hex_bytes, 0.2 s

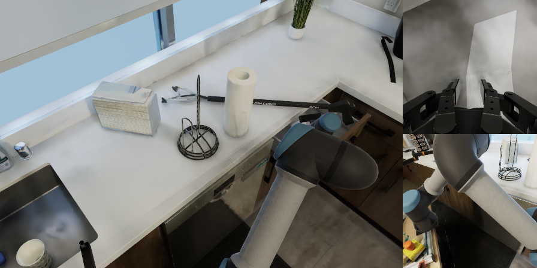R 467 1090 899, -7 90 43, 98 0 18, 32. Camera 1128, 0 76 65, 100 0 0

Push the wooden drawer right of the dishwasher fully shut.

8098017F180A8068049FA
